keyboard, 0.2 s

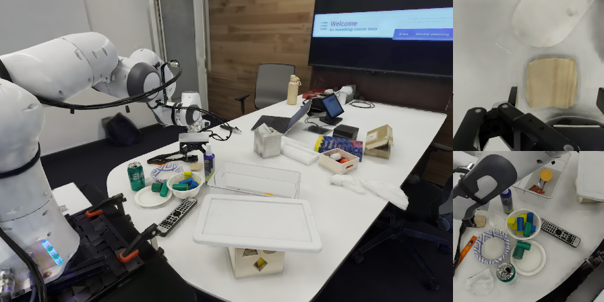R -162 593 1095, 0 100 0, -100 0 -5, 85. Camera 635, 0 44 90, 100 1 0

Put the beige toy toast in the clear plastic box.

> a1 f18 q1 x1
